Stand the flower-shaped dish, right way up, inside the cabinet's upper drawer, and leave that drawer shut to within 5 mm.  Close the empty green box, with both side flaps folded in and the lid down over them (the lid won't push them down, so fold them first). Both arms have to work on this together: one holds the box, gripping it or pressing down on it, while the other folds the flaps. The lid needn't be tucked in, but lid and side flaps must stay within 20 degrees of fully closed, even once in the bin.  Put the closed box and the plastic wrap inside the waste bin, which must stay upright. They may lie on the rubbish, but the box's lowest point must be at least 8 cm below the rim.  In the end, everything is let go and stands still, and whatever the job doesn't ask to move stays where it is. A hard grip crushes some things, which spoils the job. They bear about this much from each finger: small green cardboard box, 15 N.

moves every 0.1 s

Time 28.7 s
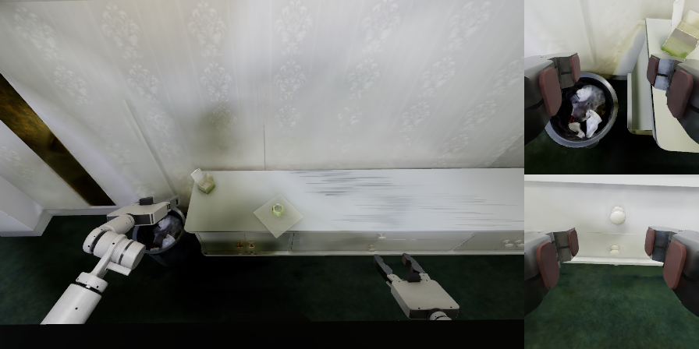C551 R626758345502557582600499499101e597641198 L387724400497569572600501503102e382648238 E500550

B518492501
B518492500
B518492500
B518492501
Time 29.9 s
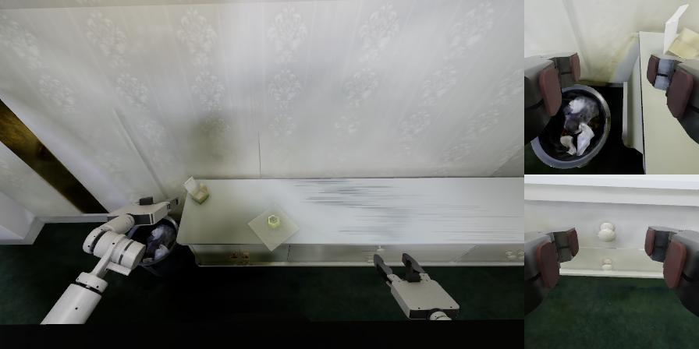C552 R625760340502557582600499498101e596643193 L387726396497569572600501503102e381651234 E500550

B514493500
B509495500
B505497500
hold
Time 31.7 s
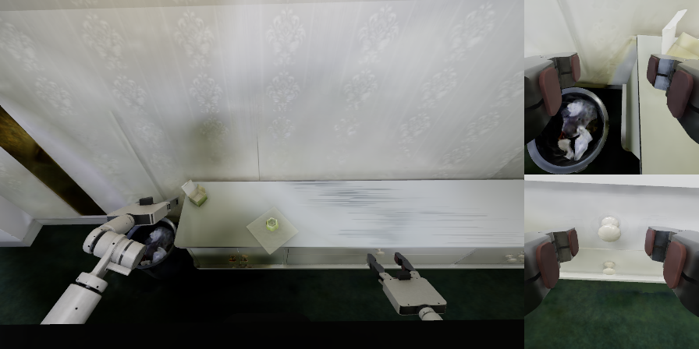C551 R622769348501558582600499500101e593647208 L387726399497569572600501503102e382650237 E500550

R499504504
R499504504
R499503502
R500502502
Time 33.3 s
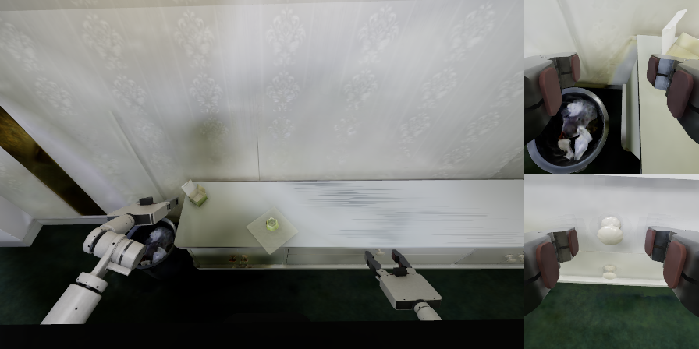C551 R622772352501557582600498499101e590649215 L387726399497569572600501503102e382650237 E500550

R503501503
R500501502
hold
hold
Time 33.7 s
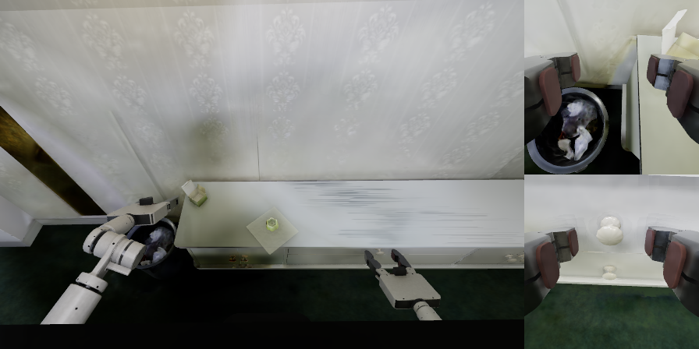C551 R622773353501557582600499499101e590649216 L387726399497569572600501503102e382650237 E500550

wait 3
R499500503500499500495
R498500505500499500495
R500500502500500500489
R500500500500500500489
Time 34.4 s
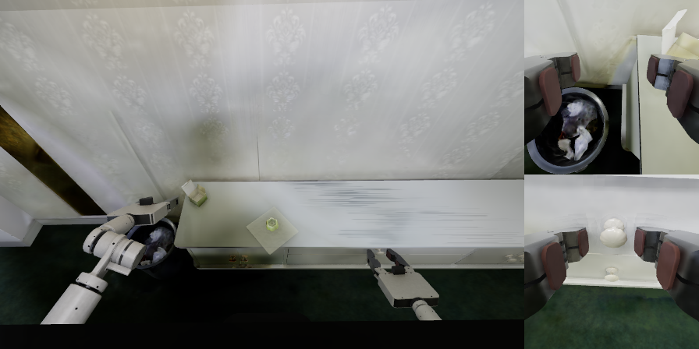C551 R621773354501557582600499500079e590649217 L387726399497569572600501503102e382650237 E500550

R500500500500500500489
R500500500500500500489
R500500500500500500489
R500501500500500500489
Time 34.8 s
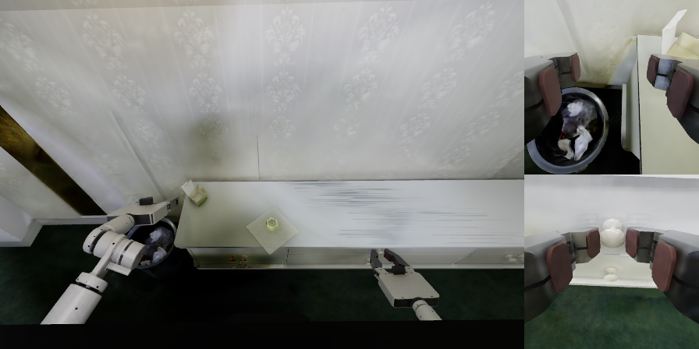C551 R621773354501557582600499500050e590649217 L387726399497569572600501503102e382650237 E500550

R500500501500500500494
R500500500500500500489
R500500500500500500510
R500500500500500500493
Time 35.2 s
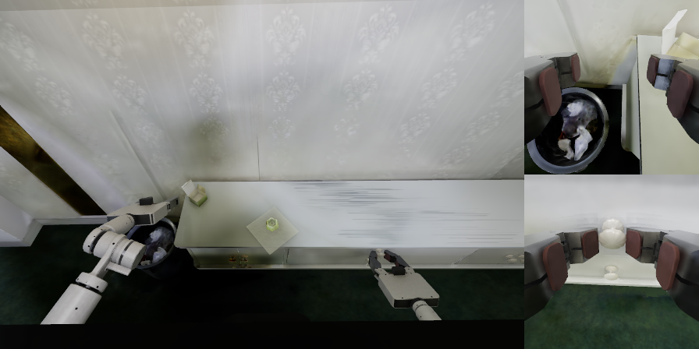C551 R621774354501558582600499500036e590649217 L387726399497569572600501503102e382650237 E500550

R500501499500500500509
R496499501
R497499500
hold
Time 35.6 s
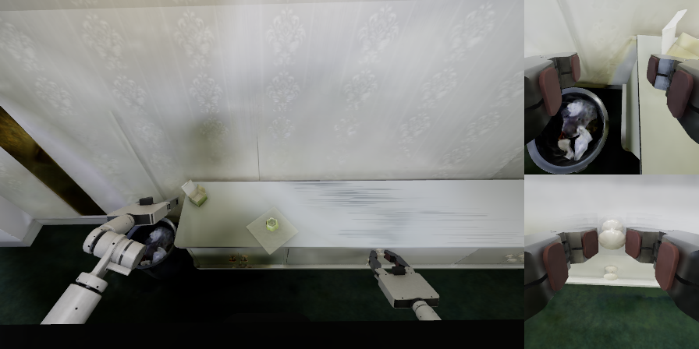C551 R621773354501558582600499500037e590649217 L387726399497569572600501503102e382650237 E500550

hold
R500500494
R500500489
R500500486
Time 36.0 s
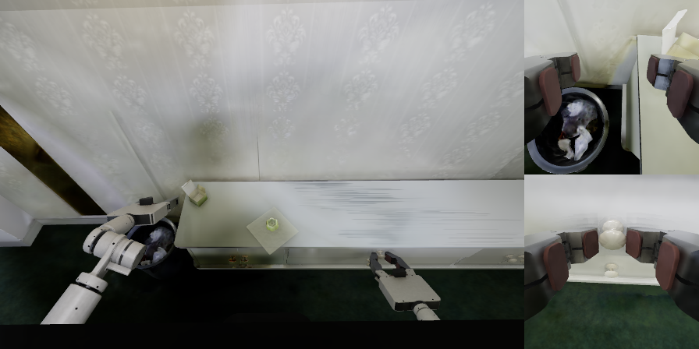C551 R621773351501558582600499500037e590649215 L387726399497569572600501503102e382650237 E500550

R500500489499500500505
R500501489
R499501486e493498495
R500501485e492498495
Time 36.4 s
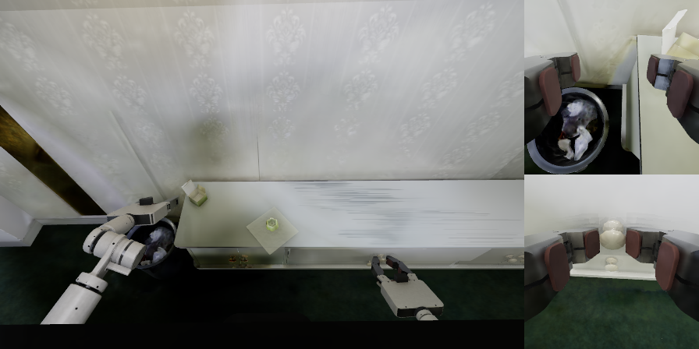C551 R621773346501558582600498500037e588648212 L387726399497569572600501503102e382650237 E500550

R501500489
R500500489
R500501486500500500505
R500501486
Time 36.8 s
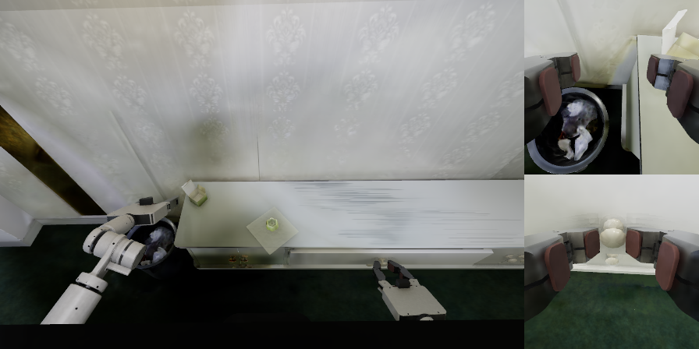C551 R621773341501558582600499500037e587647209 L387726399497569572600501503102e382650237 E500550

R500500489
R500500489
R500501487
R500501486
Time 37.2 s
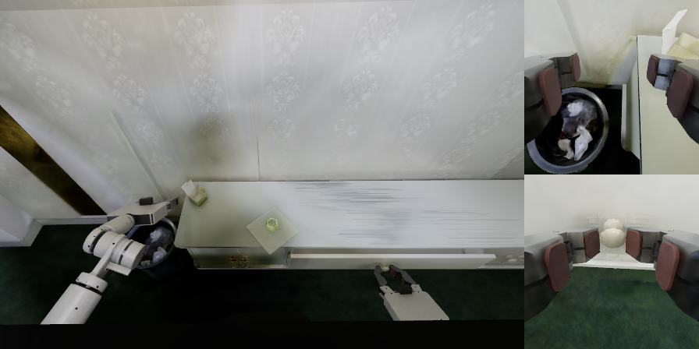C551 R621773336500558582600499500037e586646206 L387726399497569572600501503102e382650237 E500550

R500500489
R500501488
R500501487
R500500486e494498496
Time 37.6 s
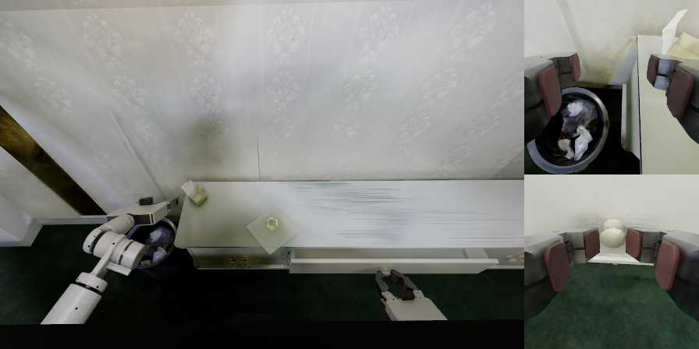C551 R621773331500558582600498501037e585645204 L387726399497569572600501503102e382650237 E500550

R500500489e494499498
R501501488
R500501487
R501501485
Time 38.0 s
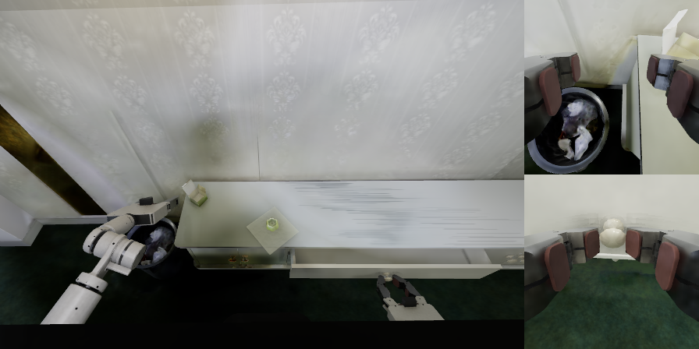C551 R621773326500558582600499500037e584644202 L387726399497569572600501503102e382650237 E500550

R501500489
R500500489
R500500487
R500501485
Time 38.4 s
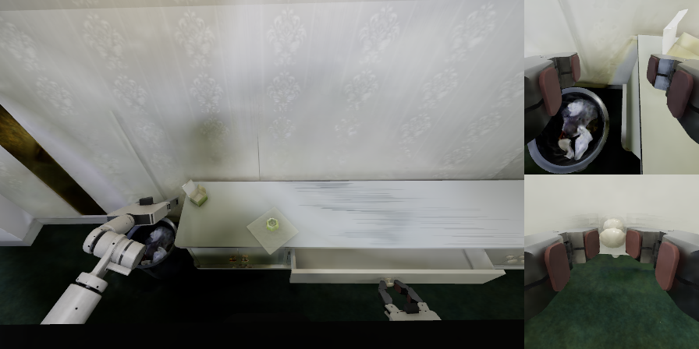C551 R621773321500558582600498501037e583643199 L387726399497569572600501503102e382650237 E500550

R500501489
R500500489
R500500487
R500501485e495499498
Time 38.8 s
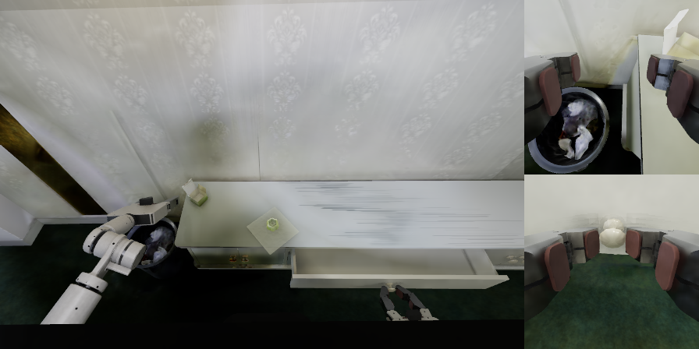C551 R621773316500558582600498501037e583642197 L387726399497569572600501503102e382650237 E500550

R500500489e495499500
R501500495
hold
R500501500500500500540
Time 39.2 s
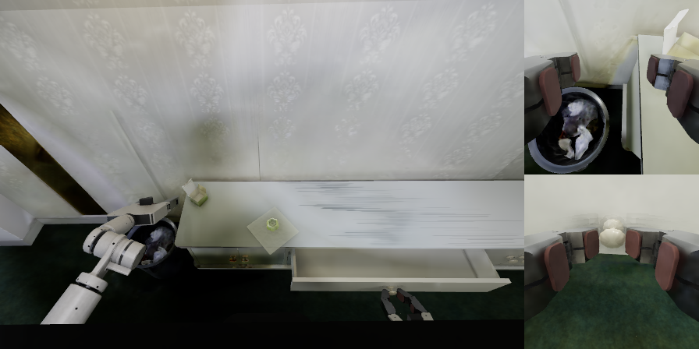C551 R621773313501558582600498500049e582642197 L387726399497569572600501503102e382650237 E500550

R501501500500500500540
R501500500500500500539
R500500500500500500527
R500500500500500500508
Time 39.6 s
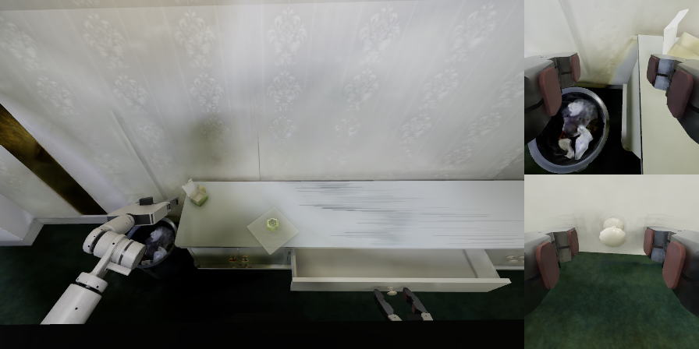C551 R621773313501558582600498500101e581642197 L387726399497569572600501503102e382650237 E500550

hold
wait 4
R500495497
R500490494
R500488492
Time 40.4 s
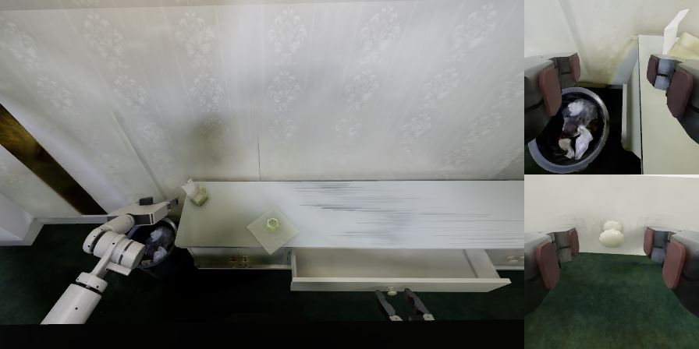C551 R621770312501558582600499500101e581641195 L387726399497569572600501503102e382650237 E500550

R499492495
R499492496
R500488495
R499487495
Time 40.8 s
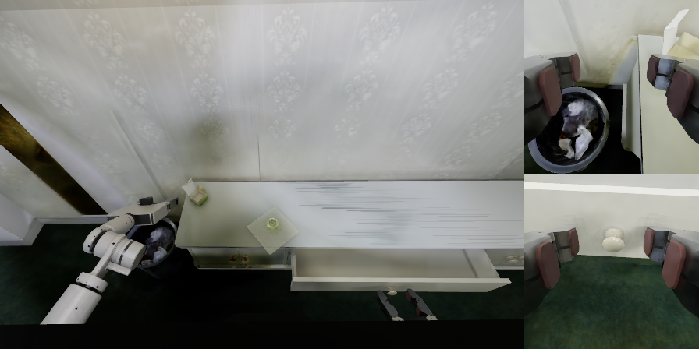C551 R621765310500557582600499500101e579638191 L387726399497569572600501503102e382650237 E500550

R499491496
R499491497
R499488497
R499487497
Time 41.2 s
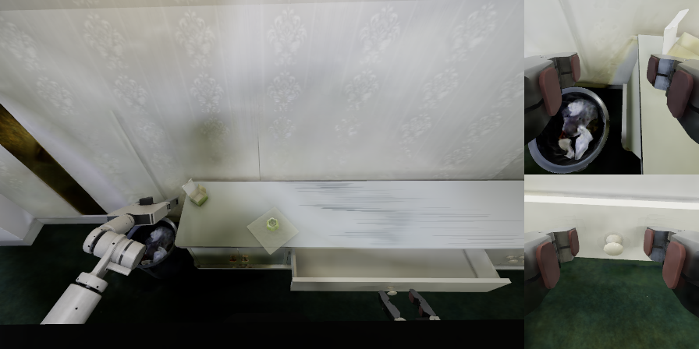C551 R620760309500557582600499500101e577636187 L387726399497569572600501503102e382650237 E500550

R499491497
R499491498
R499488497
R499487497e503490485
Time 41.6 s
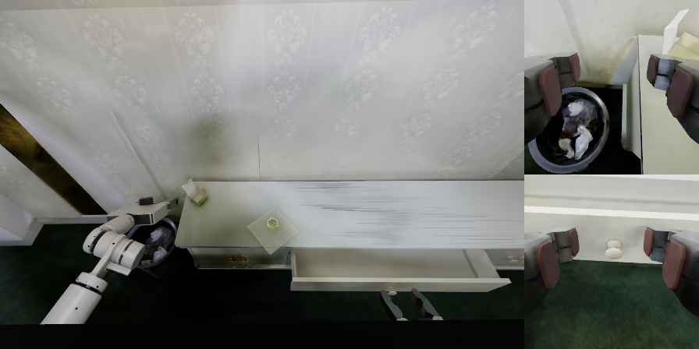C551 R620756308500557582600499500101e576633183 L387726399497569572600501503102e382650237 E500550

R499491497e506492487
R497491497
R499488497
R499487497
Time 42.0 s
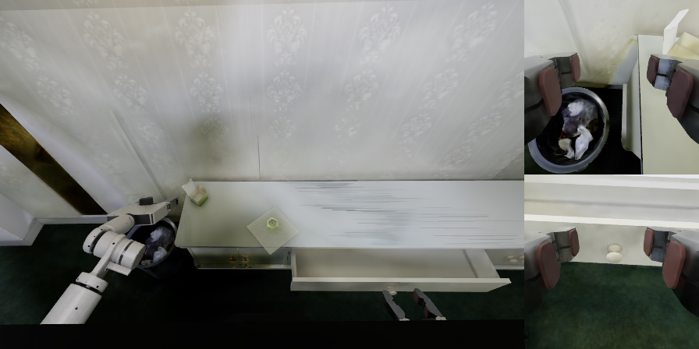C551 R619751307500557582600499501101e577630179 L387726399497569572600501503102e382650237 E500550

R499491497
R499491497e506491488
R499488498e508489485
R496487497
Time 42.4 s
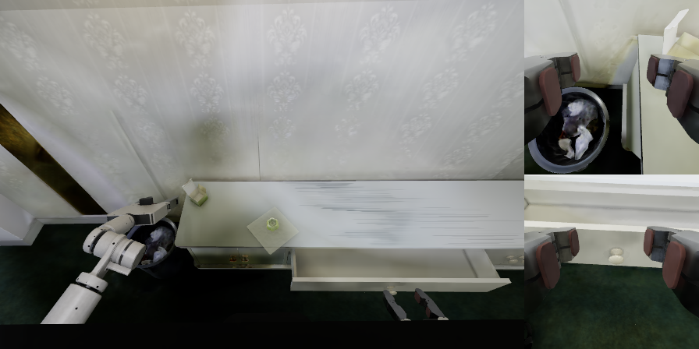C551 R618746306500557582600499501101e578626174 L387726399497569572600501503102e382650237 E500550

R500491497
R500497499
hold
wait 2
R500498505501501500500e499502502
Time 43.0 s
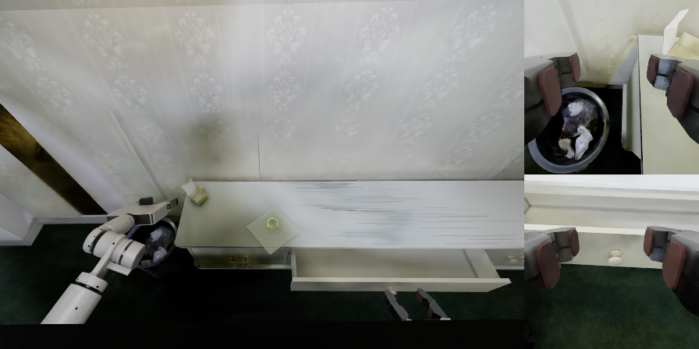C551 R619744305500557582600499500101e578625173 L387726399497569572600501503102e382650237 E500550

R499495520503501501500e501506506
R497490541505501501500e505512512
R494483561506502502500e508517518
R488477577508502503500e510522525
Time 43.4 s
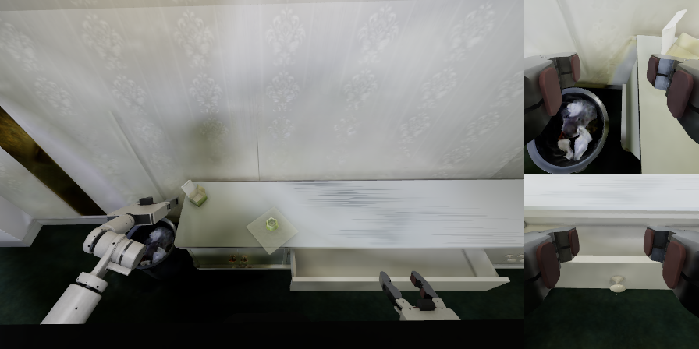C551 R617740324501551586600502497101e580630179 L387726399497569572600501503102e382650237 E500550

R482470590509501504500e513525532
R472465599509501506500e515527539
R462461602508500507500e516527544
R447458602506497508500e517526551
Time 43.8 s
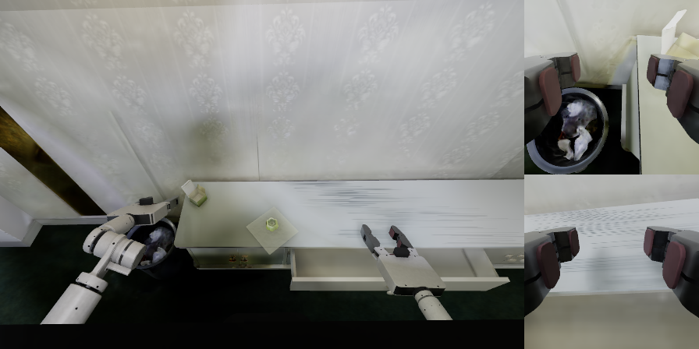C551 R604726366498542591599512497101e586641196 L387726399497569572600501503102e382650237 E500550

R434454599505494508500e518524556
R420454592503491508500e518521561
R407455580500489507500e518516565
R396458564498485505500e517510567
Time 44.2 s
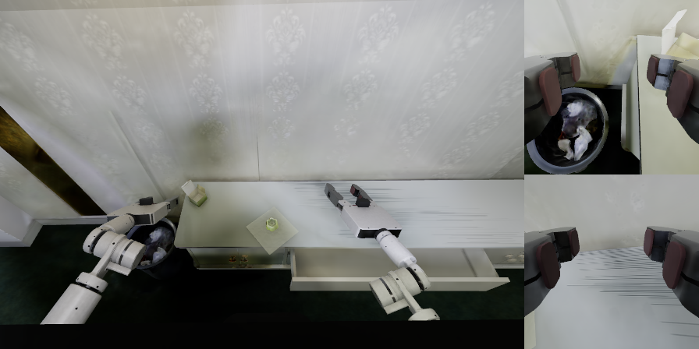C551 R574711399484540590597522507101e593649219 L387726399497569572600501503102e382650237 E500550

R389464546496482502500e517505568
R387474526494480499500e516499569
R394482508493479495500e514494567
R403496488491478492500e514489565
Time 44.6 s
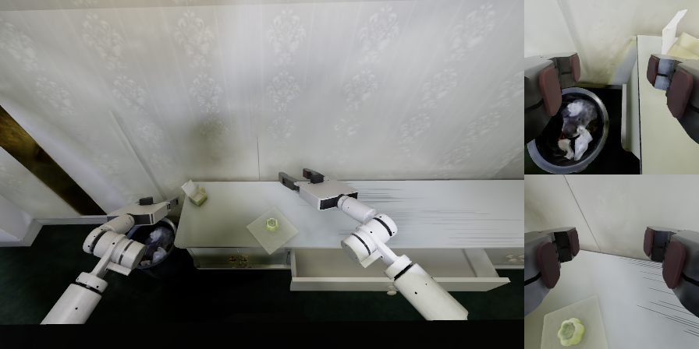C551 R521701410457551575590524536101e601648251 L387726399497569572600501503102e382650237 E500550

R421507473491478488500e513484560
R442518462490479485500e512481556
R463526456490480483500e511479551
R484531455491482482500e510478545
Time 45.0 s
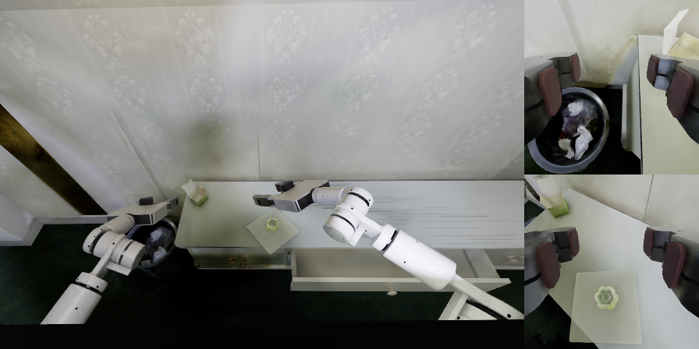C551 R499709394451569553581514557101e605641272 L387726399497569572600501503102e382650237 E500550

R500532457492484482500e508478540
R513530461492486482500e507479534
R522526468493489484500e505481528
R523519476495492487500e505484521
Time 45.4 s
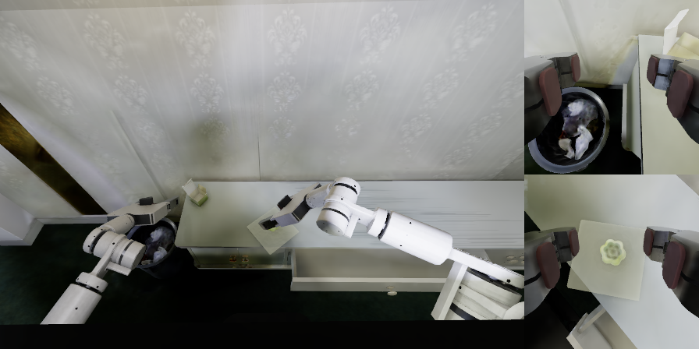C551 R504724375464588532568502573101e608632287 L387726399497569572600501503102e382650237 E500550

R520514483497494491500e504489514
R512507491498497495500e503494508
R505503497e500497503
hold
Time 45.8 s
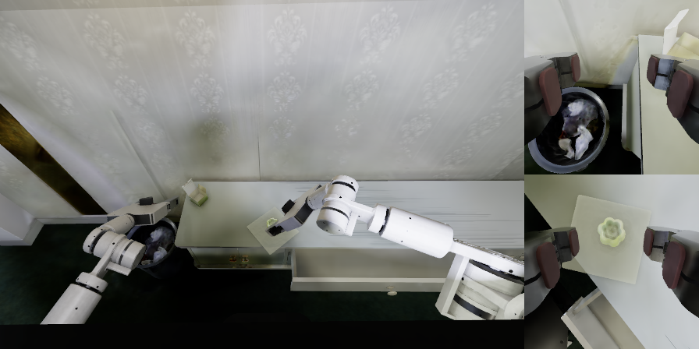C551 R509727371468591528565499576101e609629290 L387726399497569572600501503102e382650237 E500550

hold
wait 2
R498505502
R496510503
R497512503e503490511
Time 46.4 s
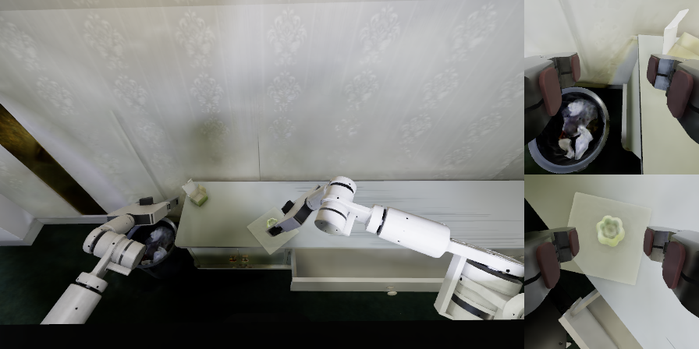C551 R508729372468591528566500576101e609629291 L387726399497569572600501503102e382650237 E500550

R496510503e505486515
R499510503
R499508503
R497507502e501489511
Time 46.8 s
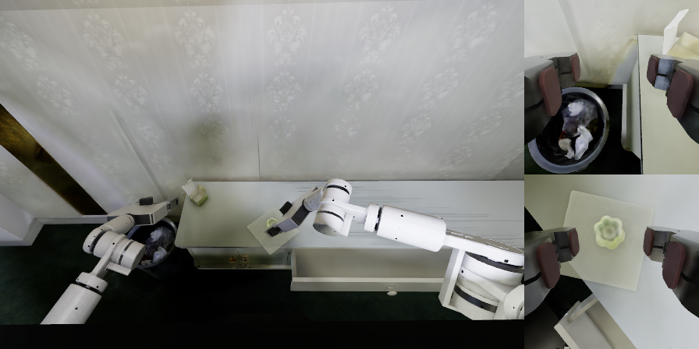C551 R507733373469591528566500575101e609625295 L387726399497569572600501503102e382650237 E500550

R498507502e503486515
R498507502
R499505503
R498504501e502488511
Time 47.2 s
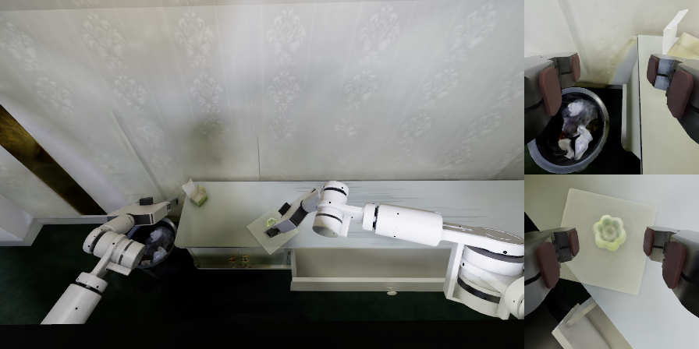C551 R507736374469591528566499575101e609622298 L387726399497569572600501503102e382650237 E500550

R499504501e503485514
R501505502
R500504503
R499503501e500489509
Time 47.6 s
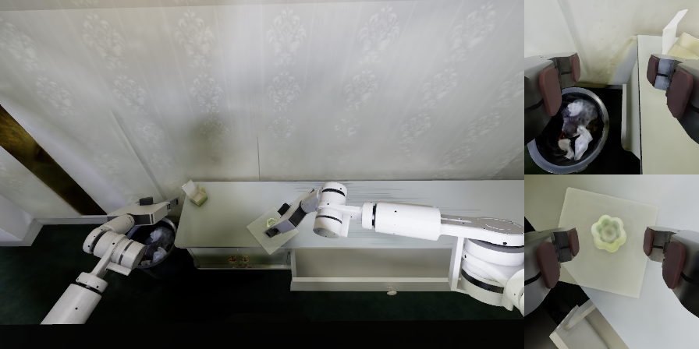C551 R506738374469591528566499575101e609618302 L387726399497569572600501503102e382650237 E500550

R499503501e501486512
R499502502
R500502501
R499502501
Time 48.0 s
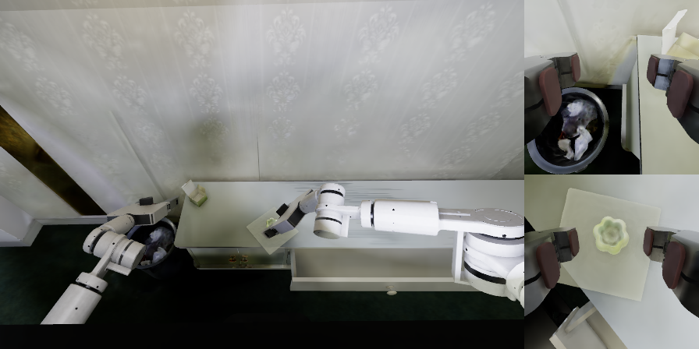C551 R505738375469591528565499576101e608615305 L387726399497569572600501503102e382650237 E500550

R500503501e499492506
R500503500e500491508
R501502502
R499502501
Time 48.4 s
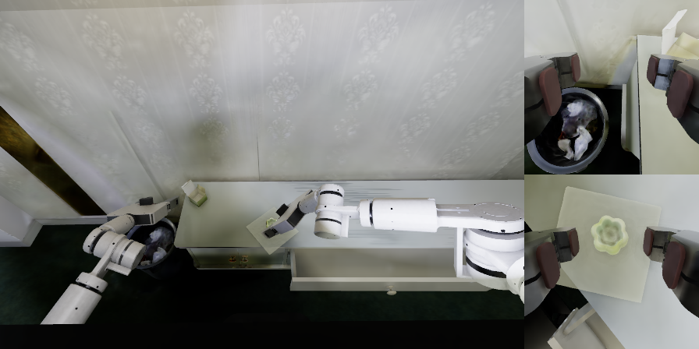C551 R505739375469591528565499576101e608613306 L387726399497569572600501503102e382650237 E500550

R499502501
R499502500
R499502501
R499502501e499494505
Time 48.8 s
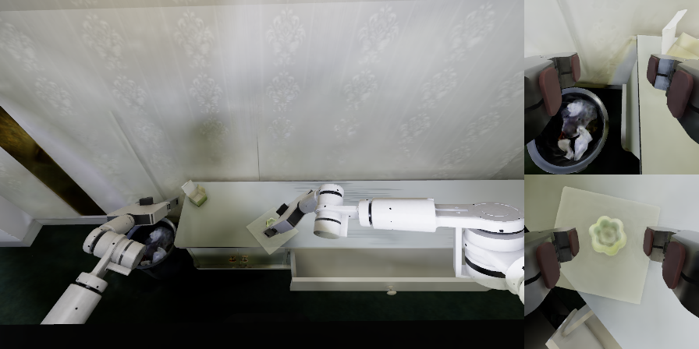C551 R505740376469591528566499575101e607613307 L387726399497569572600501503102e382650237 E500550

R499502500e499493505
hold
hold
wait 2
R497500501
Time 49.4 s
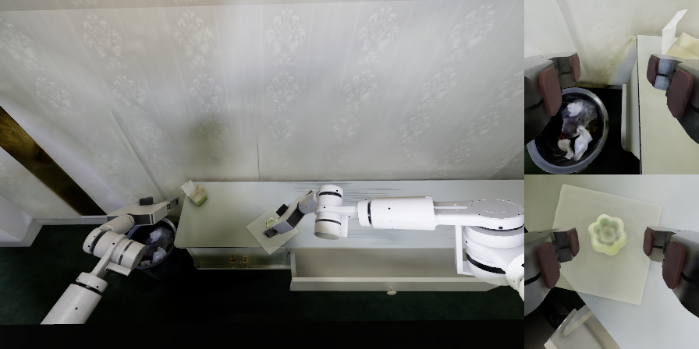C551 R505741376469591528566499575101e607611308 L387726399497569572600501503102e382650237 E500550

R493500500
R495500499500499500493
R499500500500500500493
R500500501500500500487
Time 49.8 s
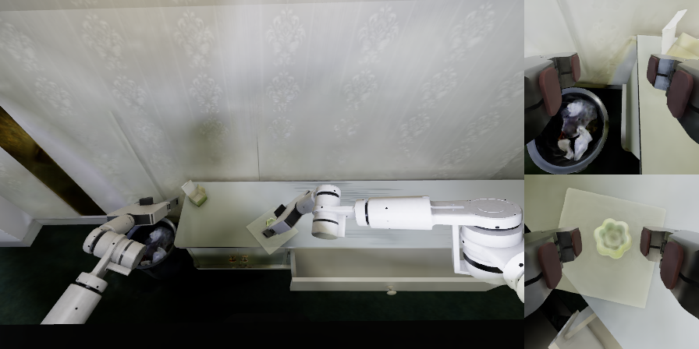C551 R503741375469591528565499576085e605611308 L387726399497569572600501503102e382650237 E500550

R500500500500500500493
R501500500500500500487
R500500500500500500487
R500500500500500500487
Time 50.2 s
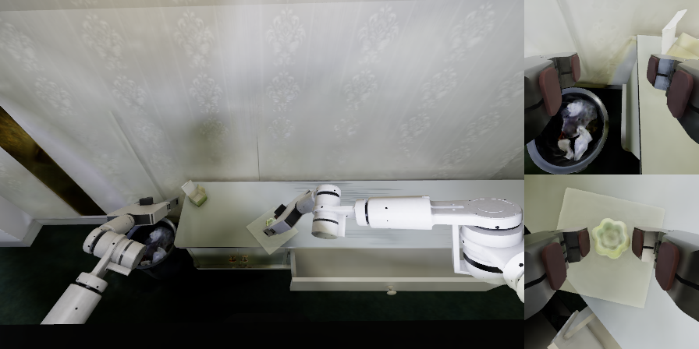C551 R503741376469591528565499576068e605611308 L387726399497569572600501503102e382650237 E500550

R500501500500500500487
R500501500500500500496
R500500500500500500487
R500500500500500500511
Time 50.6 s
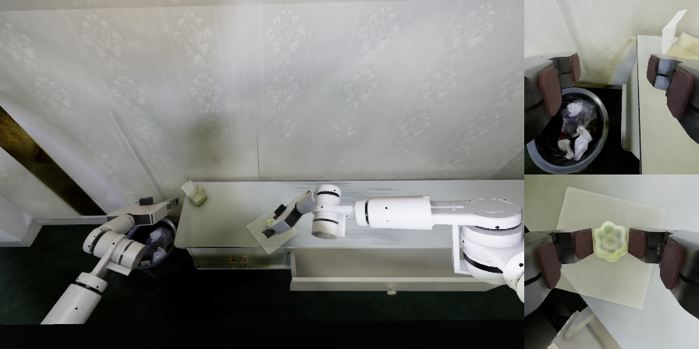C551 R503741376469591528565499576039e605611308 L387726399497569572600501503102e382650237 E500550

hold
R500500500500500500507
hold
R500500500500500500510
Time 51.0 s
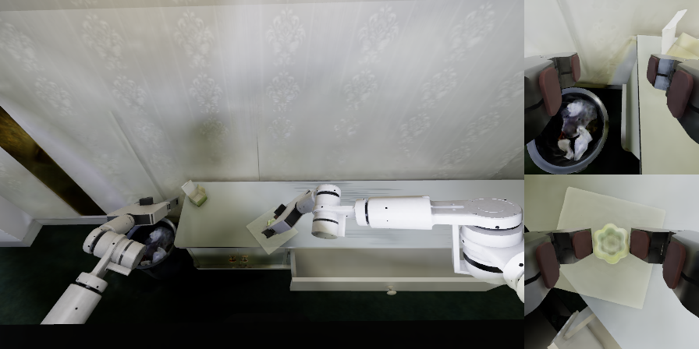C551 R503741376469591528565499576040e605611308 L387726399497569572600501503102e382650237 E500550

hold
R500500500500500500510
hold
R500500500500500500506
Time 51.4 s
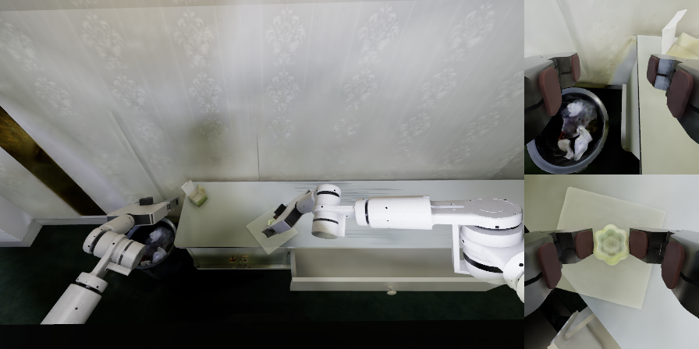C551 R503741376469591528565499576039e605611308 L387726399497569572600501503102e382650237 E500550

hold
R500500500500500500506
hold
hold
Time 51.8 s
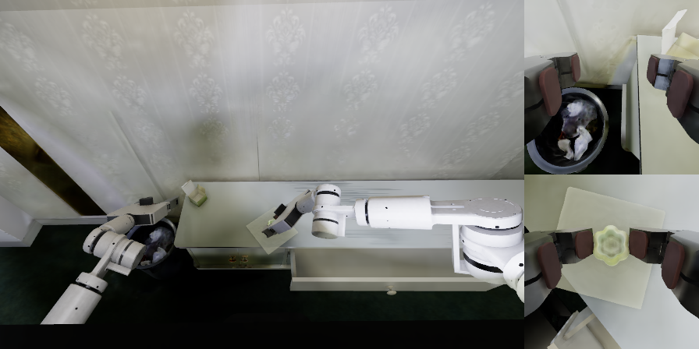C551 R503741376469591528565499576039e605611308 L387726399497569572600501503102e382650237 E500550

R500500500500500500506
hold
R500500500500500500508
hold
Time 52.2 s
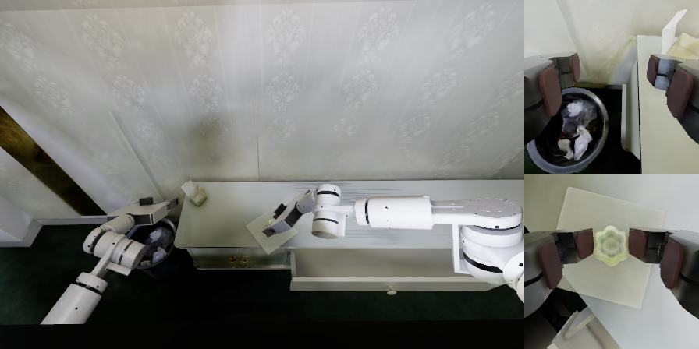C551 R503741376469591528565499576039e605611308 L387726399497569572600501503102e382650237 E500550

R500500500500500500508
hold
R500501500500500500509
hold
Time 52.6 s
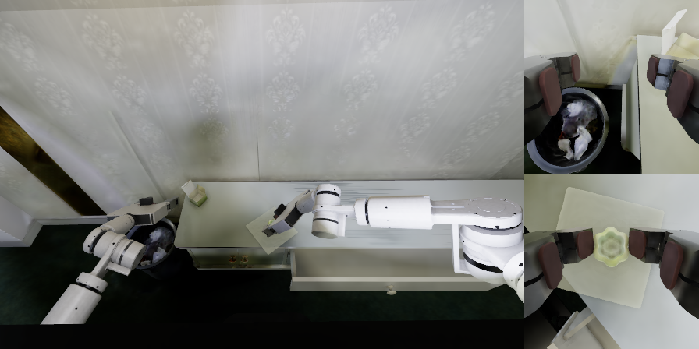C551 R503740376469591528565499576039e605611308 L387726399497569572600501503102e382650237 E500550

R501500500500500500507
hold
hold
hold
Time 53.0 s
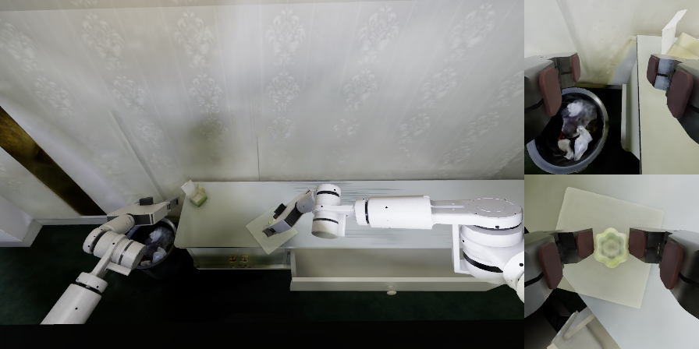C551 R503740376469591528565499576039e605611308 L387726399497569572600501503102e382650237 E500550

hold
R500500500500500500506
hold
R500500500500500500507
